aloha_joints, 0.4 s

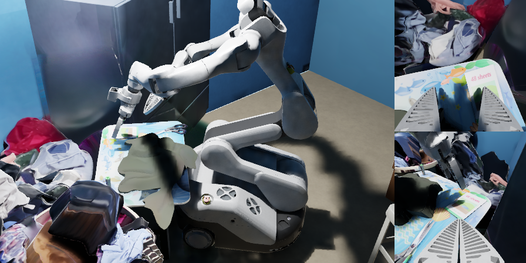R joints -51 -61 -25 -114 39 -24 24, 497 -86 74, 46 67 -57, 82 -57 0, 0. L joints -28 37 100 -95 -137 19 63, 594 89 76, 38 1 -92, 1 -100 0, 102. Base. Camera -27 1771 1263, 12 -82 -56, -99 -14 0
[-0.490, 0.643, 1.740, -1.655, -2.394, 0.333, 1.101, 0.85, -0.884, -1.057, -0.439, -1.995, 0.678, -0.419, 0.413, 0.00, 0.000, 0.000, 0.000]

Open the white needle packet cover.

[-0.556, 0.458, 1.880, -1.560, -2.500, 0.110, 1.101, 0.91, -0.884, -1.057, -0.439, -1.995, 0.678, -0.419, 0.413, 0.00, 0.000, 0.000, 0.000]
